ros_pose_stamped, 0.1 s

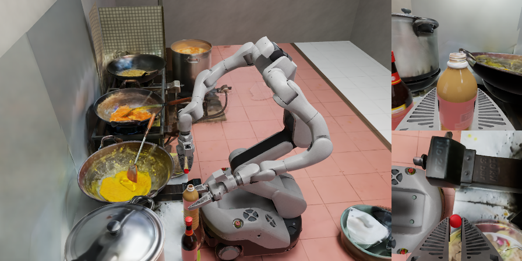R 430 57 77, 0 9 -100, 100 10 1, 27. L 449 425 202, 95 18 -25, 19 -98 1, 84. Camera 534 1568 1382, -9 -82 -56, -99 11 0
right_pose: {position: {x: 0.4298, y: 0.0568, z: 0.0771}, orientation: {x: -0.671, y: -0.740, z: -0.032, w: 0.029}}
right_gripper: {position: 0.0268}
left_pose: {position: {x: 0.4487, y: 0.4253, z: 0.2019}, orientation: {x: -0.788, y: -0.077, z: -0.608, w: 0.055}}
left_gripper: {position: 0.0836}

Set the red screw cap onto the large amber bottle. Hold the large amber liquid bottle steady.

right_pose: {position: {x: 0.4086, y: 0.0482, z: 0.0998}, orientation: {x: -0.632, y: -0.774, z: -0.032, w: 0.009}}
right_gripper: {position: 0.0000}
left_pose: {position: {x: 0.4170, y: 0.4157, z: 0.2015}, orientation: {x: -0.790, y: -0.046, z: -0.610, w: 0.031}}
left_gripper: {position: 0.0433}
